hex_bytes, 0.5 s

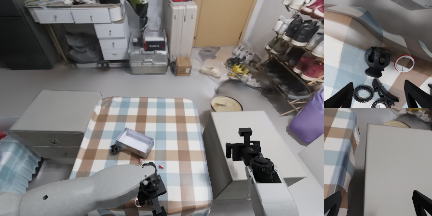R 354 642 378, 9 58 81, 99 -15 0, 90. L -33 738 191, 1 100 0, -92 1 -40, 64. Base. Camera 830, 1 73 68, 100 -2 0

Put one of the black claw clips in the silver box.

80080080080080080001D7D081C8858057FD7D2462800800800
